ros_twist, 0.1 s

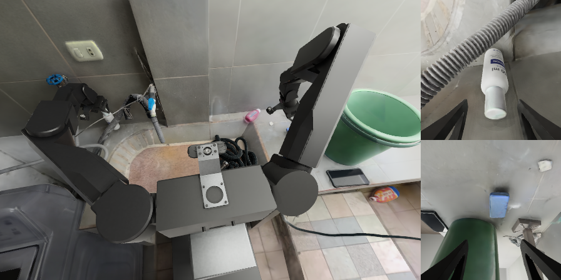R 494 -469 176, -9 -42 -90, 99 -9 -6, 64. L 716 477 156, 23 -5 -97, 22 97 0, 61. Base. Camera -14 31 781, 58 -10 -81, -18 -98 0

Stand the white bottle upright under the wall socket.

right_twist: {linear: {x: 0.000, y: 0.000, z: 0.000}, angular: {x: 0.00, y: 0.00, z: 0.00}}
right_gripper: {position: 0.066}
left_twist: {linear: {x: -0.004, y: -0.034, z: 0.183}, angular: {x: 0.01, y: -0.03, z: 0.03}}
left_gripper: {position: 0.062}
cmd_vel: {linear: {x: 0.000, y: 0.000}, angular: {z: 0.00}}
